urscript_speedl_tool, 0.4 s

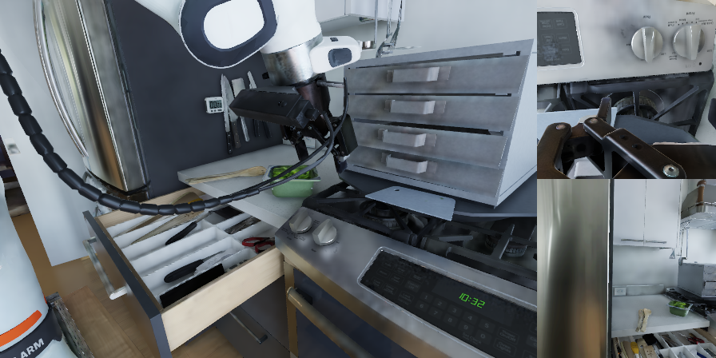R 88 152 489, 25 93 26, -62 -6 78, 88. Camera 339, -2 33 94, 100 7 0

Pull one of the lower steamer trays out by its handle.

speedl(in_tool([-0.085, -0.069, -0.012, 0.07, -0.30, 0.01]), a=5)
rq_move(0)
